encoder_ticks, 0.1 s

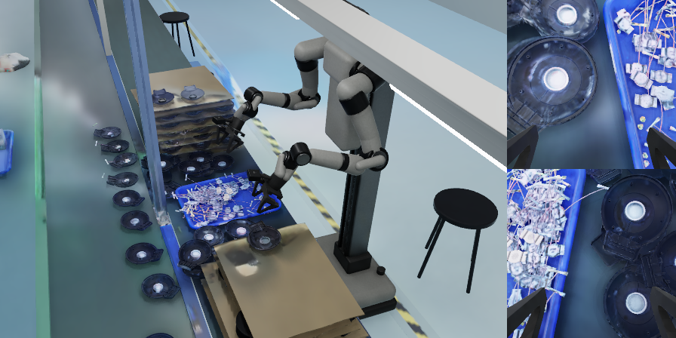R joints 18 22 0 -136 18 73 -3, 484 -180 141, 59 18 -79, 22 -97 -6, 89. L joints 19 26 7 -136 27 72 1, 477 224 141, 60 -13 -79, -14 -99 6, 89. Torso joints 709. Base. Camera 951 1545 1245, -27 -78 -56, -94 33 0
2250,2302,2047,500,2249,2878,2016,89,2268,2348,2127,501,2355,2864,2062,89,709,0,0,2048

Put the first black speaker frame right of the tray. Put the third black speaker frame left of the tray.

2250,2302,2047,500,2249,2878,2016,89,2268,2348,2127,501,2355,2864,2062,89,709,9,2,2048
